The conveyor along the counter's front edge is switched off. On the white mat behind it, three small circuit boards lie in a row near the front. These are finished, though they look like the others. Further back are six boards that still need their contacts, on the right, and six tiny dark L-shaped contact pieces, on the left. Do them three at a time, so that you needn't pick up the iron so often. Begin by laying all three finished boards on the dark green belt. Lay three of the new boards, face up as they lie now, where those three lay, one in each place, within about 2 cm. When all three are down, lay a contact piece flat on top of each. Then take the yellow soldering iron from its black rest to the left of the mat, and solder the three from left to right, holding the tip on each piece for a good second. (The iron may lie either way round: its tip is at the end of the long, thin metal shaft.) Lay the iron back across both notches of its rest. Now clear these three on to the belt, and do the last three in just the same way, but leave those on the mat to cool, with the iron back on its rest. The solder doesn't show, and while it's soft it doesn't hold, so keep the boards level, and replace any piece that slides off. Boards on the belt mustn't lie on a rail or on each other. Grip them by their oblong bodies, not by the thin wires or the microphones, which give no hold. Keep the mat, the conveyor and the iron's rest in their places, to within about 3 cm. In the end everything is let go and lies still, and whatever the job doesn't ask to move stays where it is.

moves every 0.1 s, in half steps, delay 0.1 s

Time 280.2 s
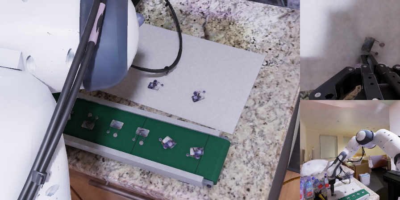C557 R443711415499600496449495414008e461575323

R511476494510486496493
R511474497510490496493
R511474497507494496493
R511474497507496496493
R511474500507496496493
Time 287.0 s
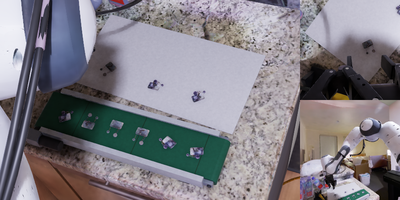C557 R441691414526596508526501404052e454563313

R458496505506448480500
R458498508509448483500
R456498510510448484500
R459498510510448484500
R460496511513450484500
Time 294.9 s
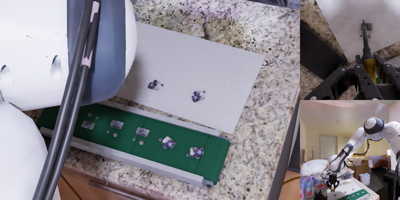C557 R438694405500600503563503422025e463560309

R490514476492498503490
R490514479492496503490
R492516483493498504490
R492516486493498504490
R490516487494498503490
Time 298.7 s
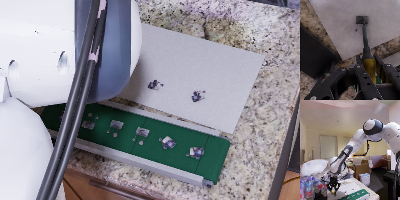C557 R437699401498600499564500423025e464562311

hold
R500500500497500500490
R499502499
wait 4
R499504499
R499506496
R497504497
hold
hold
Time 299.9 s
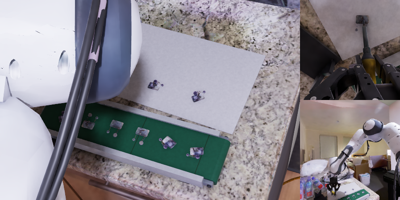C557 R437699401498600498564500423025e464562311

hold
R499504499
R499504499
R499504499
R500504500
R500504500
R500504500
R500504500
R500504500
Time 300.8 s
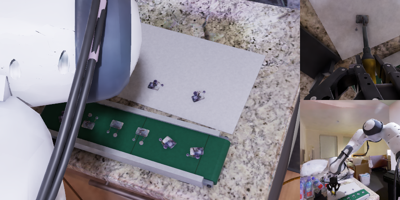C557 R437700401498600498564499423025e464562311

R500504500
R500504500
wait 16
R500500500
hold
hold
hold
R501492504
R503484508504500499490
R504478510
R504472513507500499490
R503470514507500499490
R500468514507498499490
R508468503506498497490
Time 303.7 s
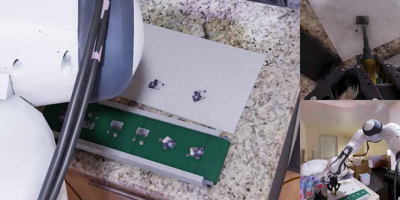C557 R438699402498600499563500422025e464563312

R517468494
R535470479
R552470465
R568470449
R572468439501494499490
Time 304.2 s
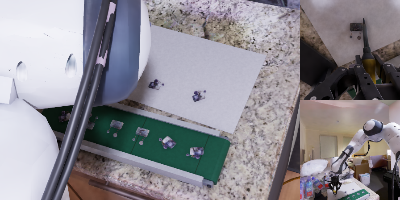C557 R443699401499600499562500422025e466562310

R557468446503494500490
R545466449
R534468455503494500490
R527468456
R523470460
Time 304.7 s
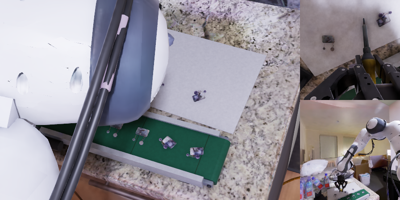C557 R456699393499600498562499422025e469558305

R519472468
R514474472
R509476475
R503476480
R500480483
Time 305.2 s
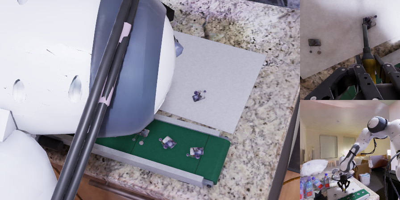C557 R461700389499600498562499422025e470557303

R499482484
R497482486
R497482489
R497482492
R497484492
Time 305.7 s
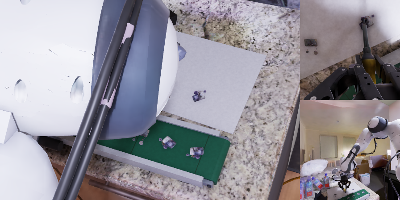C557 R461700388498600498562499422025e471557303

R497484492
R497484492
R497484492
R496484493
R497484492
R497484494
R499486496
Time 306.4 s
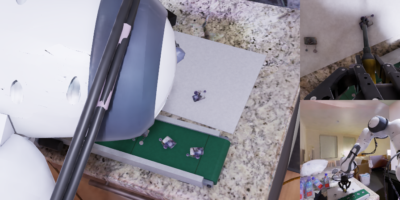C557 R461700387499600499564500423025e470556302

R497488500
R496494501
R496500501
hold
hold
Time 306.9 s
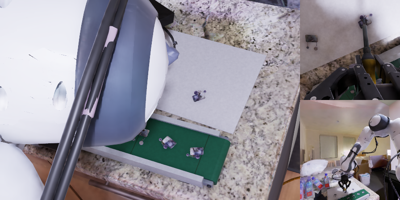C557 R461698387499600500564500423025e469554300

hold
hold
R499504501
R499504501
R499504501
R499504501
R499504501
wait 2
R501500504
R500498506
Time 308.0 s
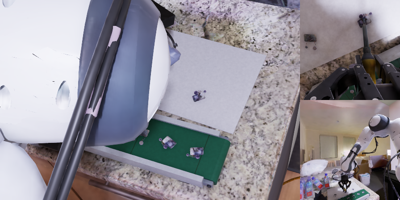C557 R461699387499600499564500423025e470555300

R500498506
R499498504
R500500503
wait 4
R499504496
R497508494497500500490
R497508492
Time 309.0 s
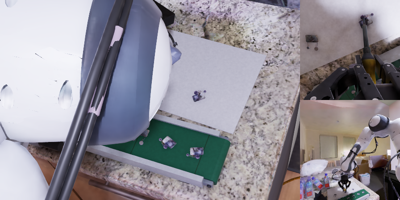C557 R461699387499600499564500423025e470555301

R497508492
R497504494
R499502496
hold
hold
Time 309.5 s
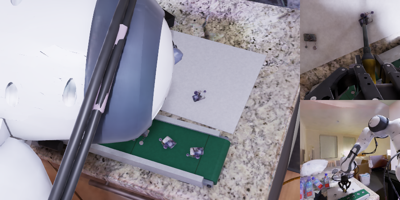C557 R460700387498600499564500423025e470555301

hold
R499502496
R500502494
R500502494
R500502494
R500502494
R500502494
R500502494
R500502494
R500502494
R500502494
R501502496
R501502496
R501502496
R501502496
R501502496
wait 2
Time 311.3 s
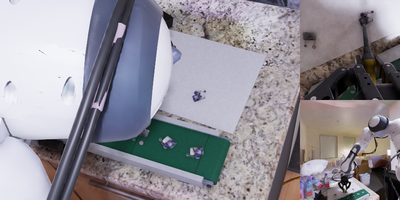C557 R460700386499600498564500423025e470555301

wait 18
R501492507
R504484510503500500490
R506478514504500499490
R508472517
R507472516504500499490
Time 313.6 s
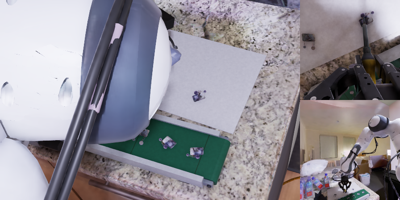C557 R461700386499600499564500423025e470555301

R507476513
R517480503
R528484494
R551488478
R568490464
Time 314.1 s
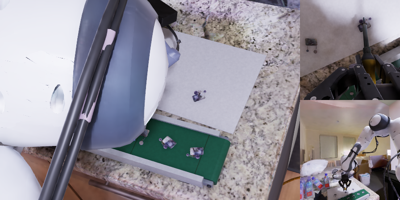C557 R464697387500600501563500422025e470554299

R575490456
R571490458
R557490463499498504490
R533488476
R521490482
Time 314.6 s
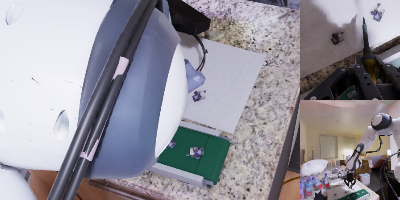C557 R477697380501600500562499422025e473552295

R518492485
R518494485
R518496485
R514494489
R510498493
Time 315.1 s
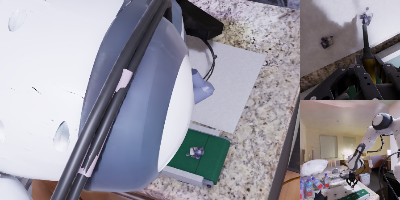C557 R482698377501600499562499422025e474552294

R506502494
R504504496
R503504497
R503504500
R500504503500496503490
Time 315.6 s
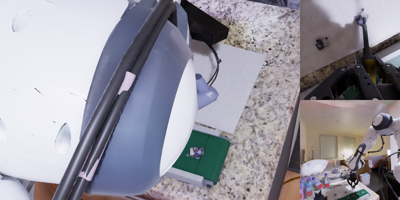C557 R483699376500600499562499422025e474552293

R499504504500494503490
R497504506500494503490
R497504506500494503490
R497504506500496503490
R497504506
R497504506
R497504506
R497502506
R497502506
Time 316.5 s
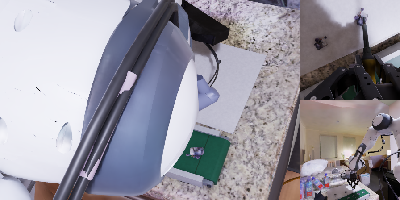C557 R483699376500600499564499423025e474552294

R499500507
R500498506
R499498504
hold
hold
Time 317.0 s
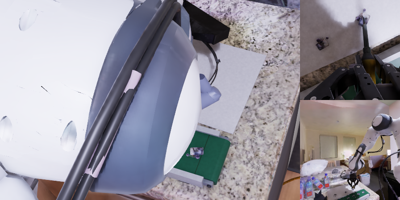C557 R483699377499600499564500423025e475552294

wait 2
R500502500
R501504501499500501490
R500506500
R500506497
R500506497
hold
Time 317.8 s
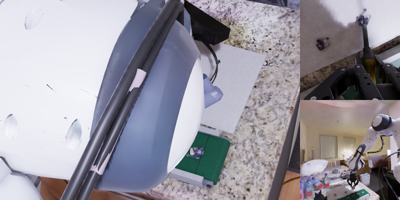C557 R483700377499600499563500423025e475553294

hold
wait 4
R500502497499498501490
hold
hold
hold
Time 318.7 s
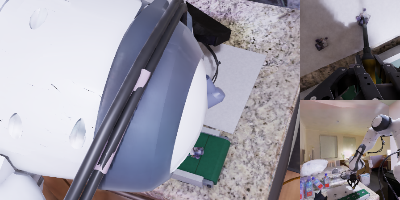C557 R484700376498600499564500423025e476553295

hold
hold
hold
hold
hold
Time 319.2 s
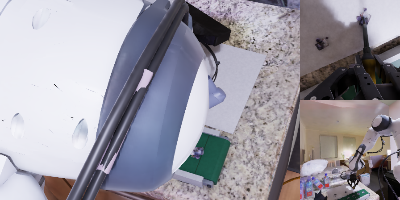C557 R483700376498600499564500423025e476553295

hold
R500502497
R499504499
R499504499
R499504499
hold
hold
hold
hold
hold
hold
hold
hold
hold
R499504499
R497504497
R499504499
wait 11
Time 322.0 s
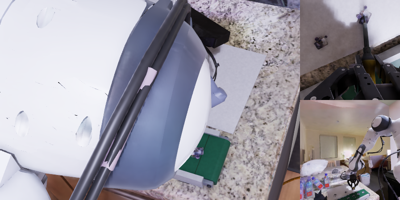C557 R483701376498600498564500423025e476553295

hold
R500500500
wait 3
R504492504
R508484509503500497490
R511478511504500496490
R514472514506500494490
R514470514506500494490
R514470511506500494490
R511450511507496493490
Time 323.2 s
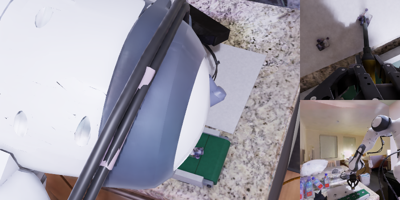C557 R483701377498600499564500423025e475553295

R508430509509490489490
R484426524511480486490
R457430537514472483490
R440442539516468482490
R431458544517468483490
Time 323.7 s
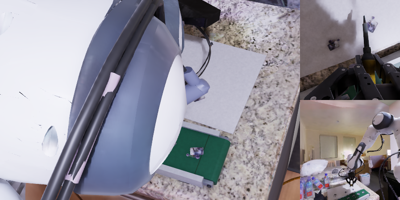C557 R479693384505600506572501430025e471551293

R428470546518470485490
R431478549518472485490
R432482553520472486490
R433486558518472487490
R433488563520472489490
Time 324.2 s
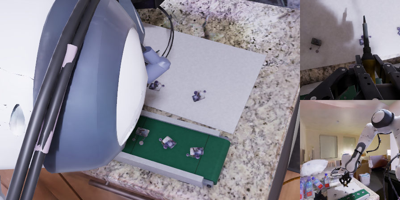C557 R464690392512598518584500446025e466551295

R433490569520472489490
R432492573521472490490
R430492577521472490490
R430492577521472493490
R430492580523472494490
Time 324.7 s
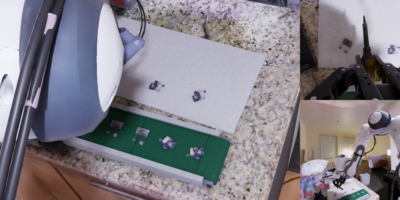C557 R451690402513594531592499462025e462553300

R430492580523472494490
R430492580524472496490
R429490582524472496490
R428490583524472496490
R426488585523474497490
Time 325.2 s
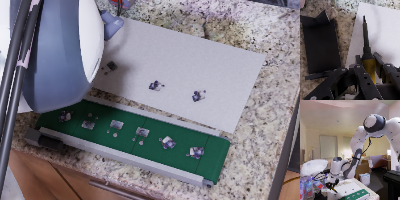C557 R435690414509588546598499482025e457558308

R425488586521478499490
R426488585518480501490
R430506583514486503490
R437518576510492501490
R454522565507498501490
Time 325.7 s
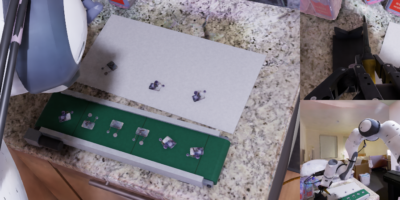C557 R421692425504584554600499494025e452564315

R473530549
R491532540
R504528533
R508514528
R507508527
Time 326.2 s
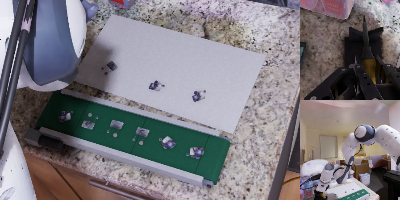C557 R417701428503584554600500495025e450571320

R506502525
R504500524
R503496523
R504494521
R504492521
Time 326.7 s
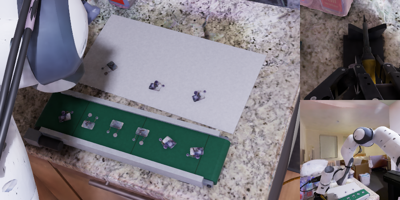C557 R417704428503584555600499495025e450574322

R504490521
R504490521
R504490521
R504490521
R504494518
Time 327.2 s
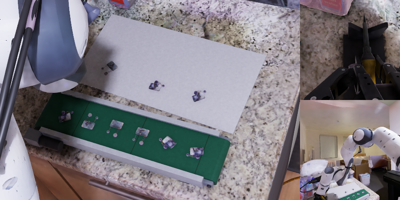C557 R417705429503583555600499495025e449575323

R504494518
R504496518
R504496518
R504496518
R504496518
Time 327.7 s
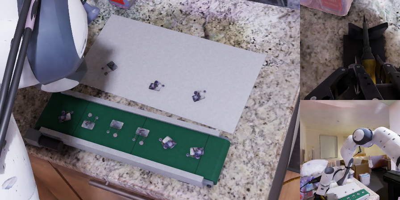C557 R417705429503583555600499495025e449575323

R504496518
R504496516
R504496513
R503496511
R503494508
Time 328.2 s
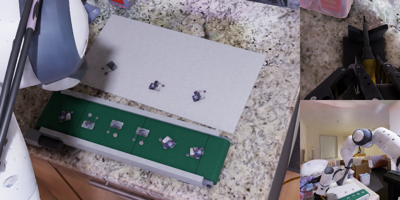C557 R417705430503583556600500494025e449576324

R503494506
R503494503
R501494499
R500496497
R500496497
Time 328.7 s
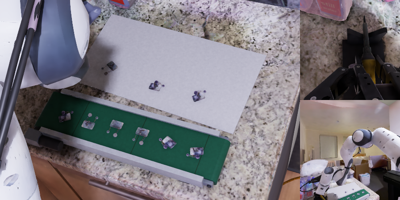C557 R418705431504582556600500494025e449576324

R500496497
R500496497
R500496497
R500496497
R500496497
R500496497
R500496497
R500496497500500500522
R500496497500500500522
R500496497500500500522
R500498497499500501513
R500492494
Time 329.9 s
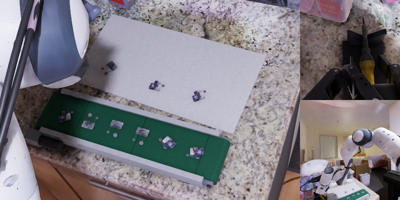C557 R418704432504582557600500494044e449576324

R500484494
R500454494
R500428494
R500428494489498500500
R504446490483498500500
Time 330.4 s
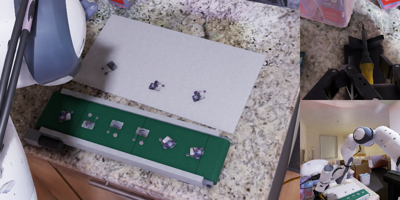C557 R417696432503582557600501493046e451572321

R509460486470496498500
R509466483460496500500
R507464484452496503500
R504456487448496504500
R501452493448494507500
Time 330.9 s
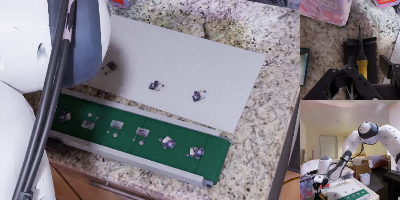C557 R418688430504592539600499492046e457568318

R497452500448494507500
R493456507448494510500
R489468514453496513500
R487480518459496515500
R487498521472496514500
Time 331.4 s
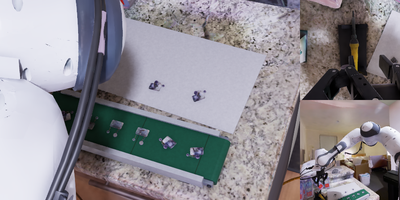C557 R419677427506599510600495493046e460568318

R487510521482496513500
R484516518489498511500
R484516515491498511500
R487512513494498511500
R489508511494498511500
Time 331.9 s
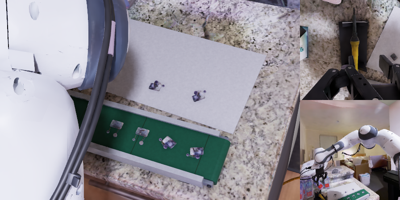C557 R419677428504600502600496493046e460573322

R493506513497498508500
R496502510497498506500
R499500507
hold
hold
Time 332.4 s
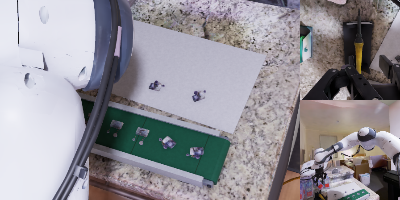C557 R418678430500600500600500494046e460576323

hold
hold
R501500496
R503500497
R503500497
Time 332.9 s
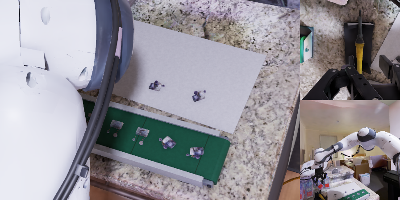C557 R417677430500600500600500494046e460576324

R503500497
R503500497
R503500497
hold
R503500497
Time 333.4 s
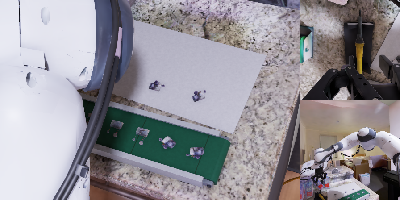C557 R417677430500600500600500494046e460576324

R503500497
hold
hold
hold
hold
